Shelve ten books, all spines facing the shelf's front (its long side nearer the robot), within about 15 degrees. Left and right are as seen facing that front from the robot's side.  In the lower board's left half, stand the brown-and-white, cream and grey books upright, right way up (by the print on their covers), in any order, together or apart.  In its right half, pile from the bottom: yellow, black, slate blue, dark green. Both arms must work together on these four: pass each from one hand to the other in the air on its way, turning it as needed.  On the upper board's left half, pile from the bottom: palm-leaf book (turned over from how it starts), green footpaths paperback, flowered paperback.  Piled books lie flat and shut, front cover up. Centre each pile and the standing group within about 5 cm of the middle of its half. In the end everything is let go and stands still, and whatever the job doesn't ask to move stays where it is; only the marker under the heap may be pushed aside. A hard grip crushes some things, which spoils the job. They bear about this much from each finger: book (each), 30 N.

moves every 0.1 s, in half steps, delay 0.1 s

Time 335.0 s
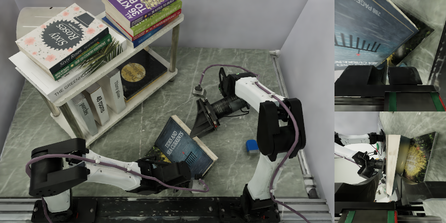C560 R527705345413539470530590531050 L513735330548573549492559420000

R508508495493500496500
R508508495495498497500
R505510496495498497500
R504510498
R503506499
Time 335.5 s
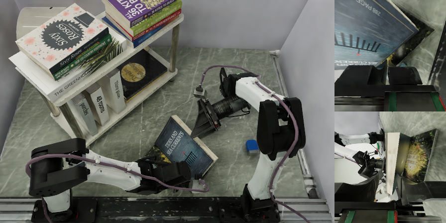C560 R528705345414539469531591528050 L513735330548573549492559420000

hold
hold
hold
hold
R499498502501504503500
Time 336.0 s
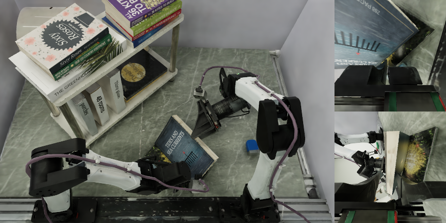C560 R528706345414540468532591528050 L513735330548573549492559420000

R499496502501508506500
R500496500501510503500
R499496497503510499500
R495494497506510494508
R491490499510508492508
R489498498518506483507
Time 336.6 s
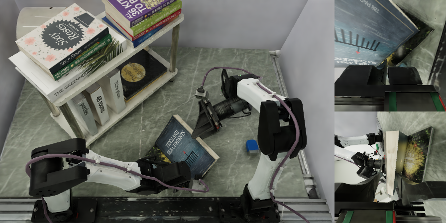C560 R529707345414541471534590527055 L513735330548573549492559420000

R487508499523506474500
R484516492529504469500
R482520491531504465500
R484522492531506465500
R485524493530508467500
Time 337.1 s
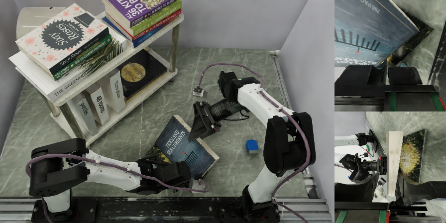C560 R527707344421558479547579540059 L513736330548573549492559420000

R486518492523506474500
R486510492517502485500
R490506496511502493500
R494510501508502495490
R499512506509504496490
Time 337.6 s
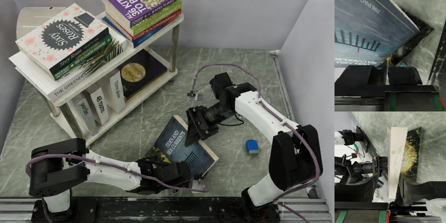C560 R526709341430570485557567547058 L513736330547573549492559420000

R500512507510502495481
R502514508512502496481
R500512507511502497481
R498510503510502499481
R496506502509502501481
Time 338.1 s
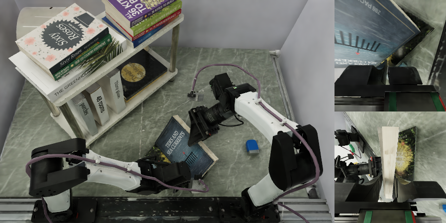C560 R527712342433573487560563549029 L512736330547574549491559420000

R494502501508502503482
R491498499507500504483 L503498502
R491496499507500504490 L504498500
R491496499504500505490 L504496500
R491496499504500505490 L504496500
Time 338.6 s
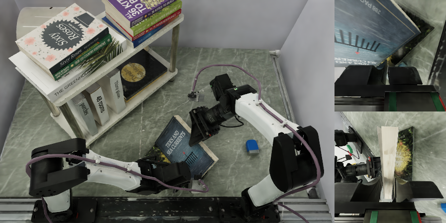C560 R528712343434575489562561549025 L512736330547574549491559419000

R491498499 L504498500
R491498499 L504496500
R493498500 L504496500
R493498500 L503496502
R493498500 L503496502
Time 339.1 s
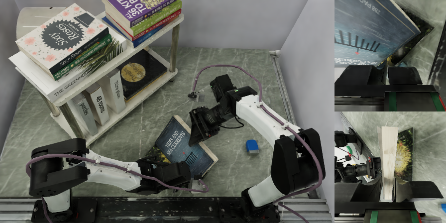C560 R527712343434574491562561550025 L512736330547574549491559419000

R493498500 L504496500
R494498501 L504496500
R496498500 L504496500
R496498500 L504496500
R496498500 L504498500
R496498500 L504498500
R496498500 L504496500
R496498500 L504496500
R496498500 L504496500
R496498500 L482478491500502504500
R496498500 L462458481498502511500
R496498500 L461458483498500511500
L462434481501506506514
R507500504 L459434479505512508509
R508502503 L448434474506518513508
R508502503 L448458477504514517500
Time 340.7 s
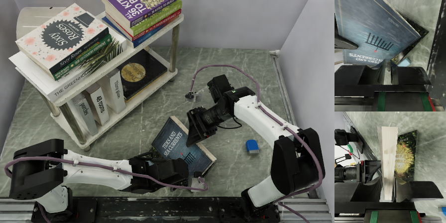C560 R525712342433573490559562552025 L512721328554568549493561421008

R508500503 L447460479506518518509
R508500503 L449458480506522518509
R504500500 L448444477508526514507
L455456477506524513500
R503500495497500498490 L457454475505526510510
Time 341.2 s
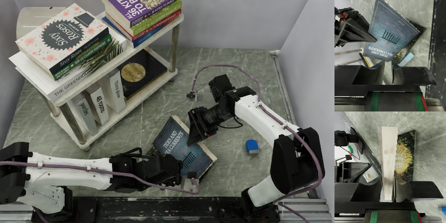C560 R526712343433573490560562551025 L509708326561563548490566426017

R504500490 L458458474507528511510
R505498489495498497490 L451450472509532513507
R503498492 L458464476507528511500
R506486490 L459460475508528510510
R511474490497496498490 L459464475510530511510
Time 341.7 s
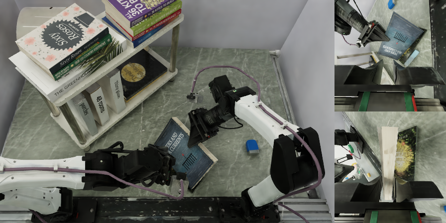C560 R526712341433573488560563550025 L506692324571555544486572432028

R515462488495496497490 L454456471513532510507
R513464491 L461468476508526510500
R496426500495506508490 L457448471513530506509
R482392506493514519490 L452436468517536503510
R459356505487520532490 L439420462523542500517
